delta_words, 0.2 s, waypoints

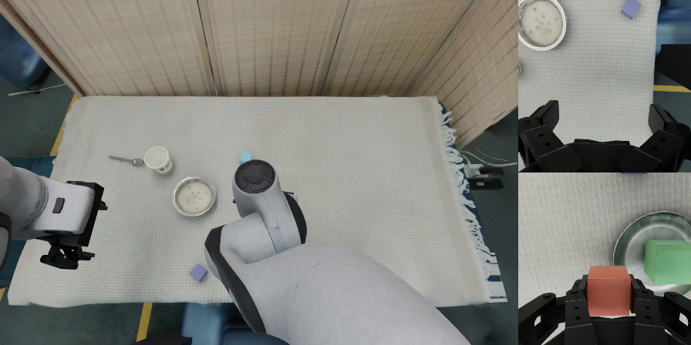R -5 757 182, 1 100 0, -16 0 -99, 33. L -322 540 115, 1 100 2, -5 2 -100, 85. Camera 858, 0 91 40, 100 0 0

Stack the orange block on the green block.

R left 1 up 8 near 50 cw 1 close 33
